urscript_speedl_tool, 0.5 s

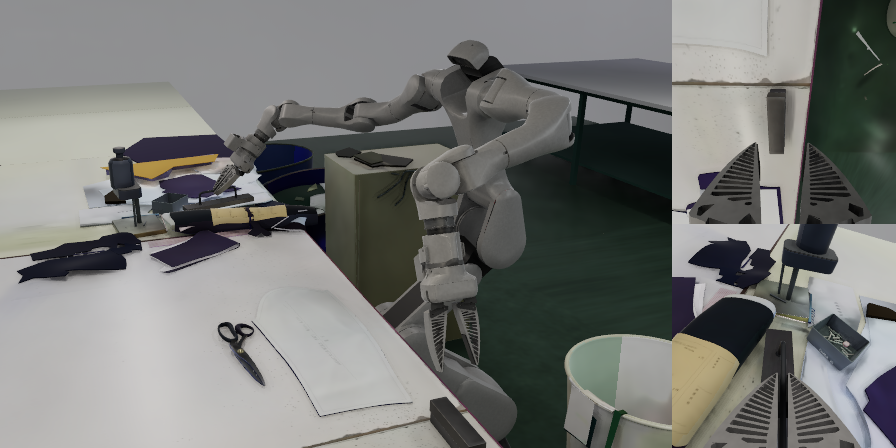R -428 735 2363, -63 74 -22, -50 -17 85, 9. L 225 678 1115, 12 92 -36, 94 0 34, 63. Camera 833, 0 34 94, 100 0 0

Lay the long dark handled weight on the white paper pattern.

speedl(in_tool([0.055, 0.016, -0.062, 0.00, 0.00, 0.00]), a=5) # right
rq_move(255) # right
speedl(in_tool([0.000, 0.000, 0.000, 0.00, 0.00, 0.00]), a=5) # left
rq_move(117) # left
